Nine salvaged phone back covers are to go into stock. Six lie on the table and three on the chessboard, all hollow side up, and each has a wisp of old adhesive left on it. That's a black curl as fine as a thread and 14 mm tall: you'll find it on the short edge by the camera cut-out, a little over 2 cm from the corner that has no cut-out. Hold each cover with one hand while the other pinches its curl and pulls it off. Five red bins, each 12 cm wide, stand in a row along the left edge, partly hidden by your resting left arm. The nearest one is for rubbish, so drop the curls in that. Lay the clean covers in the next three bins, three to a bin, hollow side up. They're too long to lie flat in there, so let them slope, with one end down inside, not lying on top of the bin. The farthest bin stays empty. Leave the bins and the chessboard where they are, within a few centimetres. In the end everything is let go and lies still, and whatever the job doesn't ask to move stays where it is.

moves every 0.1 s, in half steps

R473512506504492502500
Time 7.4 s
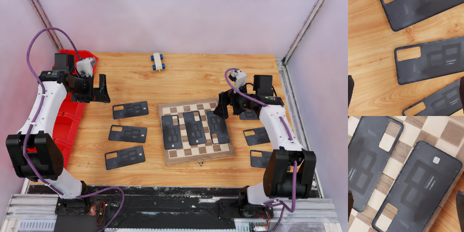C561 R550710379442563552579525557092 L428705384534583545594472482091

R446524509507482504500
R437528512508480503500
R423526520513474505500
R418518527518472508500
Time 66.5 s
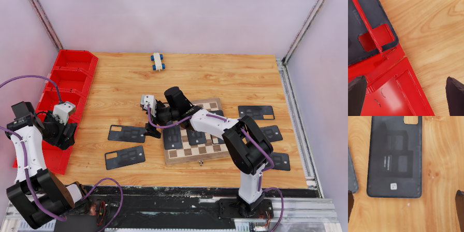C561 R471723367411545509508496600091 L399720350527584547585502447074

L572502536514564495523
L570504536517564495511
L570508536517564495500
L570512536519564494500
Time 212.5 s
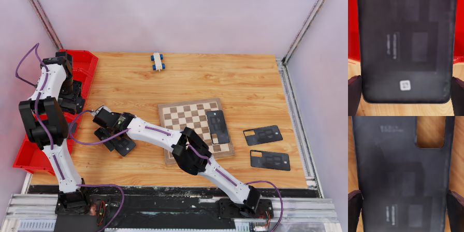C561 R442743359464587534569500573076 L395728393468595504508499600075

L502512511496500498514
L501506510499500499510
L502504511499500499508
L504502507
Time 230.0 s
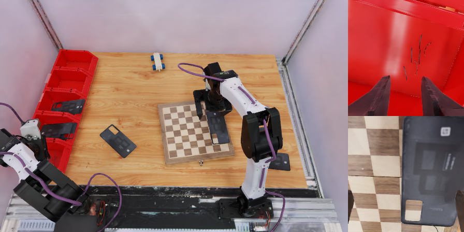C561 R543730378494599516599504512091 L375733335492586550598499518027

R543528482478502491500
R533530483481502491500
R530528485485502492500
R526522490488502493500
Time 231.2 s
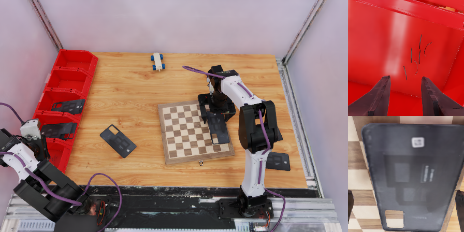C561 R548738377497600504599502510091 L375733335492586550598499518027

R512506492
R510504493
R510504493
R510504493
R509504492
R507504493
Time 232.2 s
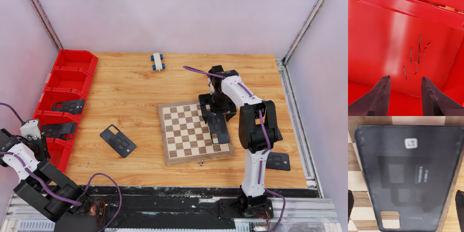C561 R549738377499600504599501510091 L375733335492586550598499518027

R500504492
R500502494
R500502494
hold
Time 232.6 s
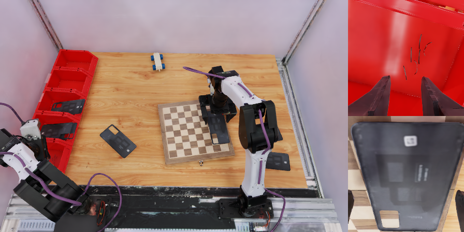C561 R549739376499600503599501510091 L375733335492586550598499518027

hold
hold
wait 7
L504476502
L507454502
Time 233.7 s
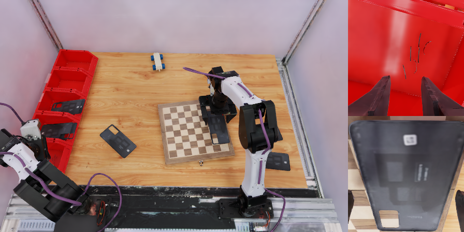C561 R549739376499600502599500510091 L376733334493587549598498518027

L532418508503494500500
L550384519507488502500
L576398525513482502540
L591430521513476496540
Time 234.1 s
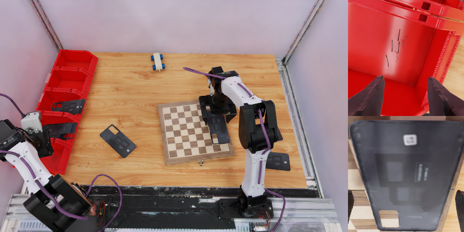C561 R549739376499600502599500510091 L383720337490585552598499520051

L596468512510468490540
L568488505505470490527
L565502505505468490522
L565506508506466492511
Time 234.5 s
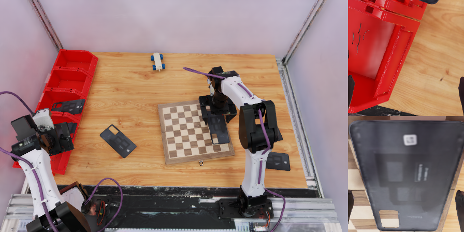C561 R549739376499600502599500510091 L396718338489584552596494529091

L582508514510466493500
L556498516513470496500
L549500520514462498500
L549506523516458496500
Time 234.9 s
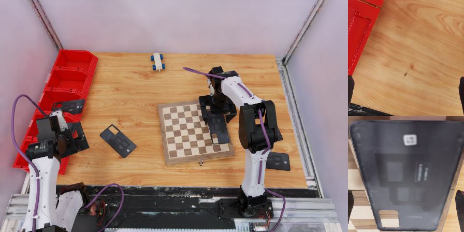C561 R549739376499600502599500510091 L408721339487584552593491537091

L567514528517460498500
L547504527519466496500
L543502531523460498500
L547506536524456497500
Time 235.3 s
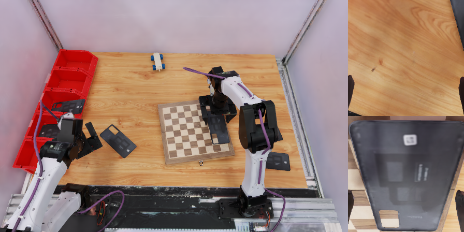C561 R549739376499600502599500510091 L419724340484583553588488546091

L571514535521460496500
L551510531520464495500
L546508534523460495500
L553504536527458494500
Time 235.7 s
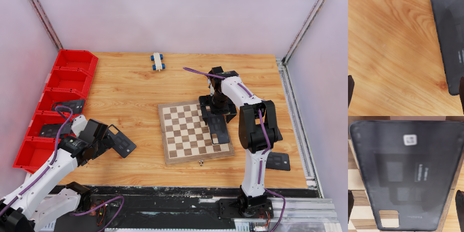C561 R549739376499600502599500510091 L429729341478583552582487555091

L574506538528462495500
L557502534524468494500
L557502540523466495500
L562496546526468495500
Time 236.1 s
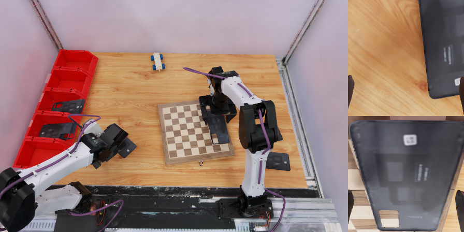C561 R549739376499600502599500510091 L437735342471582550576488564091

L573500546524472497500
L565502540520476498500
L547502536516480499500
L538500535513486502500
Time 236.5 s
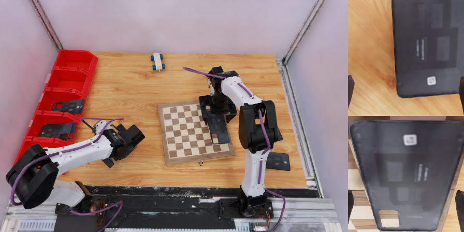C561 R549739376499600502599500510091 L446739345465581548570488571091

L531502531508490506500
L527504524507494507500
L523498522507496507500
L521492519507498504500
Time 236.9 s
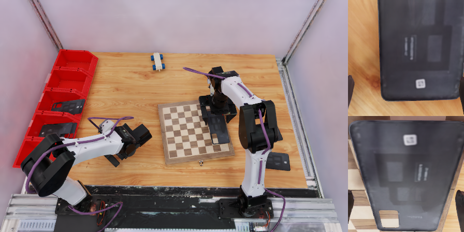C561 R549739376499600502599500510091 L449743346461581544567492574091

L518492519505500506500
L516494518504500507500
L515498516503502509500
L512498513503502509500
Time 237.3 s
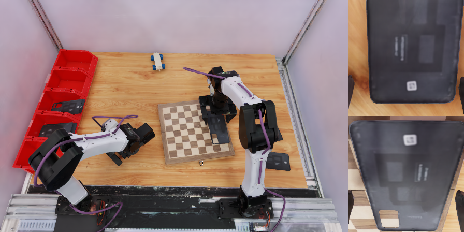C561 R549739376499600502599500510091 L451745347459581543567494574091

L510492510504502507500
L510488510507502504500
L510488510506502503500
L510488510507502502500
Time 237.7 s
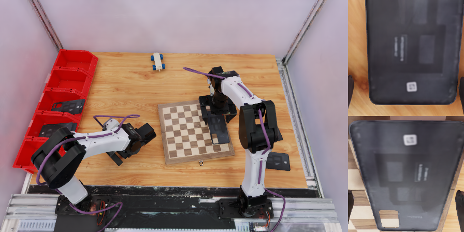C561 R549739376499600502599500510091 L451745347458581542567496574091

L510486510507502502500
L510488510507502502500
L507488510506502503500
L503490509506502503500
L497492506
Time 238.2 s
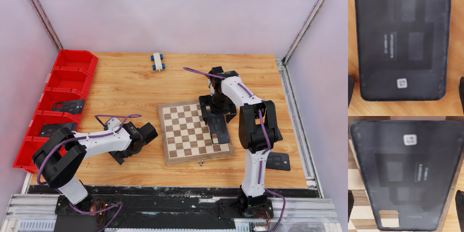C561 R549739376499600502599500510091 L452744349459580544567494574091

L494496500
L496498498
hold
hold
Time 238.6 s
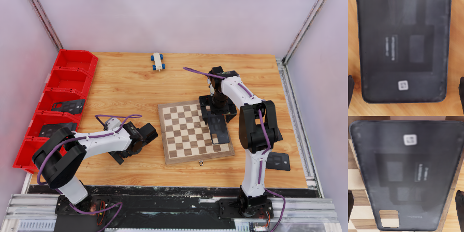C561 R549739376499600502600500510091 L452744349458579545568494573091

hold
R504506504497502500500
R507512507 L500502497499500501500
R505516509 L502504496
R505520509494502500500 L502506496497502503500
R504524507494502500500 L501508499
R503528506493502498500 L500510500496500504500
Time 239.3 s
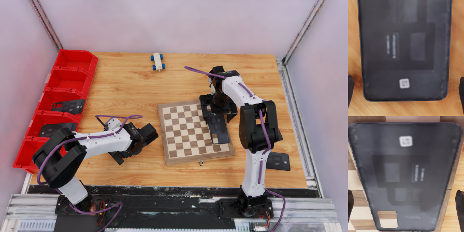C561 R550739377499600503600501509091 L452744348458579545568495573091

R503534503492500497500 L500510500
R503538503492500497500 L500510500
R503538503492500497500 L501508501
R501536504493500498500 L501508501497500503500
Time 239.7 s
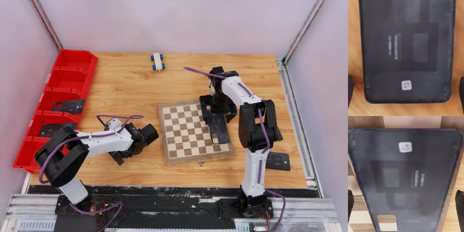C561 R550740377499600502600500509091 L452745348457579544568497573091

R501532501493500498500 L503512500
R501530501493500498500 L501514499494500503500
R501528499493500498500 L503514497493500501500
R501528499490500498500 L503518494493500501500
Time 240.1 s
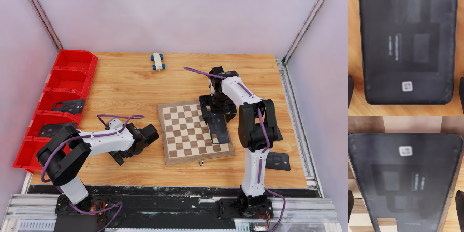C561 R550741377499600502600500509091 L452745348456578543568498573091

R501528499490500498500 L503520494492500500500
R501526499493500498500 L503520492492500500500
R501518499496500498471 L503520492492500500471
R503518497496500498471 L502520493493498498471
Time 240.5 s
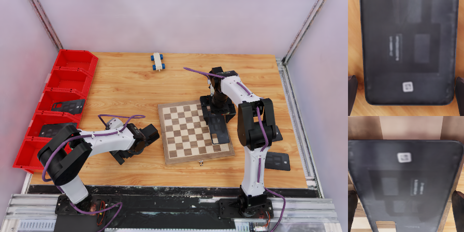C561 R550742377500600500600500509080 L451746348455578543568499573080

R500518497496500498478 L503520492493498498478
R500518497497502500487 L503520492493500498488
R500518497497502500487 L503520492493500498488
R500518497497502500487 L503520492493500498488
R500502497 L502506493494498497490
R499486496501500501490 L502494493497498494490
R500454494506500500490 L500470497505498490490
R502422493510500502490 L501444501510496485490
R502424493510500502490 L501446501510496485490
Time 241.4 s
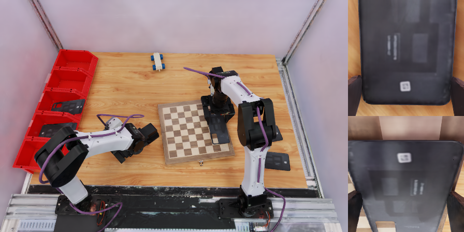C561 R550741377500600500600500510076 L452742348457578545568495573076

R500426497511502503490 L499460499507498488490
R499440499511500503490 L497484497503498494490
R499454496507500502490 L497496497
R500462494 L497496497
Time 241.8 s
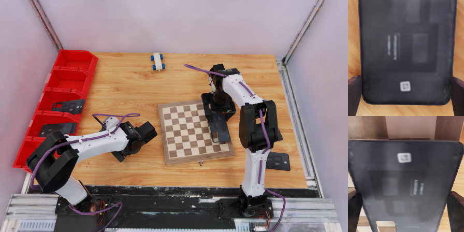C561 R550737377499600503600501510076 L452739349459578547568491573076

R500462494 L497496497
R500464497507500502490 L497496497
R499472501506500503490 L500496497
R500486503 L500498497
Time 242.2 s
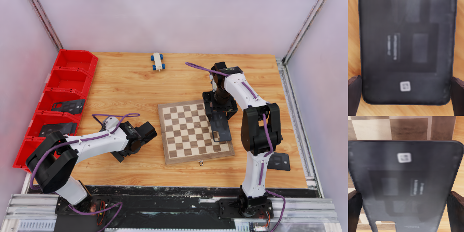C561 R550732376499600505600501510076 L452739349459578547567491573076

hold
R501508499
R501510499
R501510499
R501510499
R501510499
R499508499
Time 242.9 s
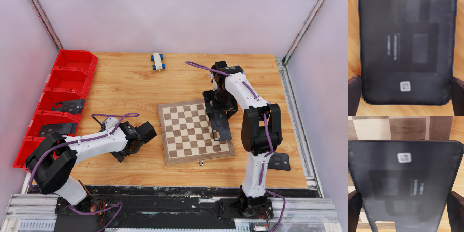C561 R550731377499600506600501509076 L452739348460579547567491574076

R499508499
R499508499
R499508499
R499508499
R499508499
R499504499
hold
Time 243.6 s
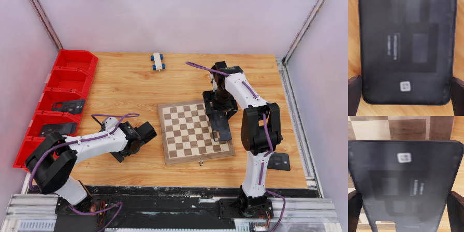C561 R550732377499600505600501509076 L452739348460579546567491574076

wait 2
R479492492500508500490 L488484511499496499490
R460484483500516500490 L477466519499490496490
R436480475500524503490 L464446528499486493490
R416478466500530503490 L456428538499482490490
R407474461500534503490 L458418542499484490490
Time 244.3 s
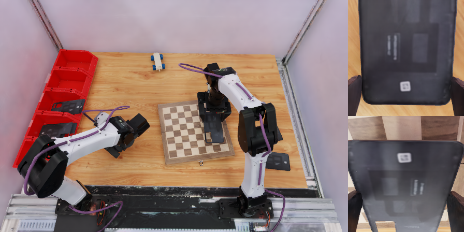C561 R542732374498600504600502501076 L446732352459580543559488580076

R433474469501530504490 L471440530497490494490
R436476470501532504490 L466446529493492496490
R435476468503536506490 L461448528493492496490
R421476462503538506490 L452436539495488491490
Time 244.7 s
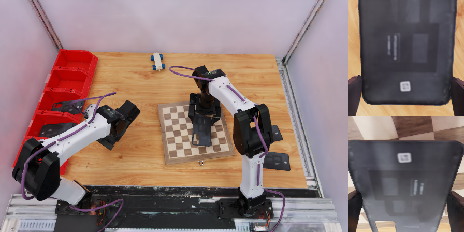C561 R531732370498600503599503488076 L440725357458582538552487584076

R435476465503528503490 L462446533497490494490
R433478464503530503490 L463452534496492493490
R433480464501534504490 L459456535496492493490
R422480461503538506490 L447452546496488490490
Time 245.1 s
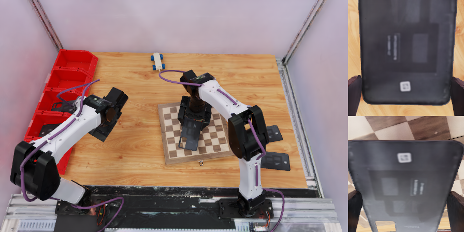C561 R520732366497600503597504476076 L433718362458584534544485589076

R436480467504530504490 L458462540496490493490
R435482468504530504490 L459472541496492493490
R433482472504534504490 L456482544493494493490
R420482468503538506490 L444482555492490491490
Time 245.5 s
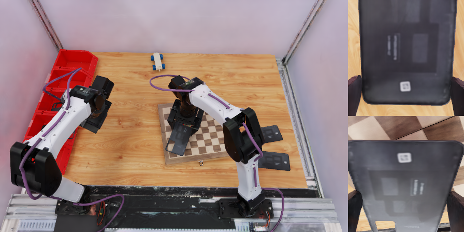C561 R510731360497600503593504464076 L426713367459586531536484592076

R434482474504530504490 L453484547495492494490
R430484478505532506490 L457484548496494493490
R427484483505534506490 L455486548496492493490
R413486480507538507490 L441480560496488490490
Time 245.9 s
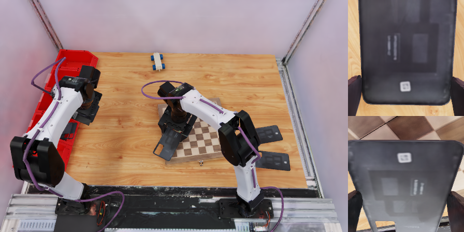C561 R500731355496600503588505453076 L418711374460588526528484595076

R426486485505528506490 L449486551497490491490
R426492485504530504490 L452492548497492491490
R424496486504534504490 L452496548496492490490
R413496480503538506490 L440492562498488489490
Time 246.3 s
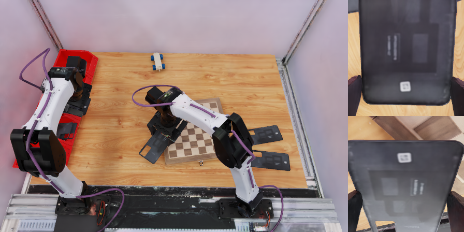C561 R489731351494600504581507442076 L409709381462590522519484597076

R431496479503528503490 L449496551499492493490
R431504482501528501490 L456504541497494494490
R434514485501530499490 L463506537496496493490
R427522483500532497490 L459504547499494493490
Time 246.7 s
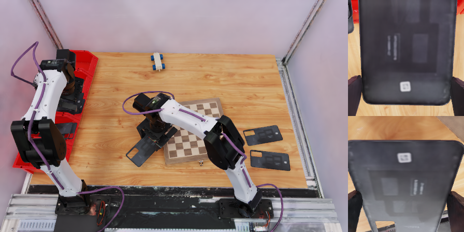C561 R478733348493600504574508433076 L403710387463591519512485598076

R443518480502526496490 L460506540499494493490
R459524486500520494490 L468508527499496496490
R475524496502518493490 L478504523499498496490
R479526506502514493490 L481502526
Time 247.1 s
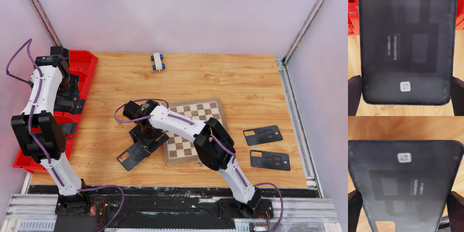C561 R470738345494600502569505427076 L398711390465592517508485599076

R482528501502510490490 L478502526502498496490
R485524498502508490490 L479506522
R490516498503506492490 L484502518
R496510498503504492490 L488500517
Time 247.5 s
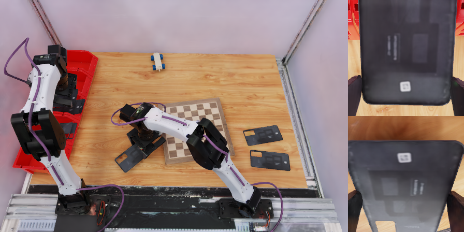C561 R468742344497600500566502425076 L397711391465592516506485599076

R500510500503502492490 L492500515
R499510501503502492490 L491500514
R499514501503502492490 L491500514
R500510500503502492490 L491500514
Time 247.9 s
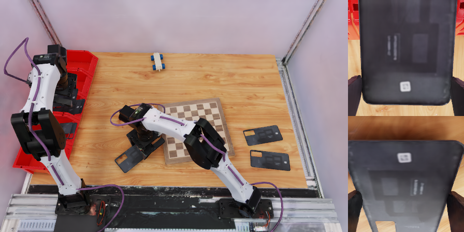C561 R467745344498600499566500425076 L396711392466593516506485599076

R501504499504502493490 L493500512
R501498499504500493490 L494500508
R501494499506500495490 L497500506
R503494500506500495490
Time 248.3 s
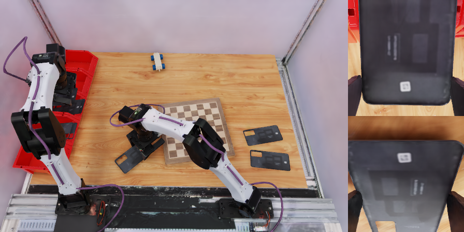C561 R467746344499600499566500425076 L396711393466593516507485599076

R503494500506500495490
R501494501504500496490
R501496501
hold
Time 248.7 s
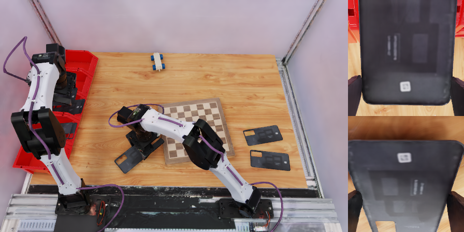C561 R467745344501600501566500425076 L396711393466593517507485599076

R503502500
hold
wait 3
L500516503497500500490
L500532506492500500490
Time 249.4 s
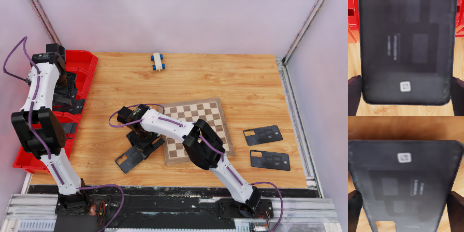C561 R468745344501600501566500425076 L396712393466593516507485599076

L501552507487500498490
L501560507485500498490
L501556504485500498490
L501532504490500498490
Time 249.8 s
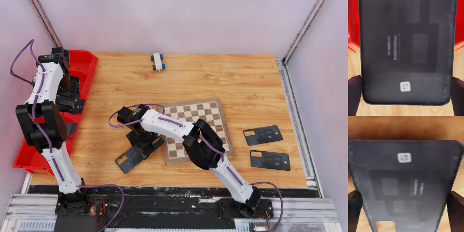C561 R468745344501600501566500425076 L395721394467594508507494600076

L501522504494500500490
L501518501494500500490
L501520499494500500490
L503524500493500498490
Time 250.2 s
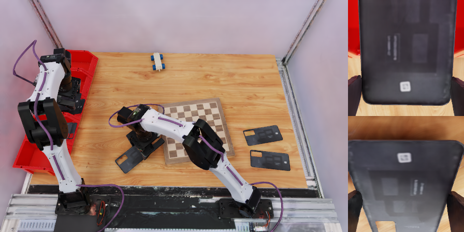C561 R468745344501600501566500425076 L395724395468595506507496600076

L503522497493500498490
L504518499493500498490
L504518499494500500490
L504516499
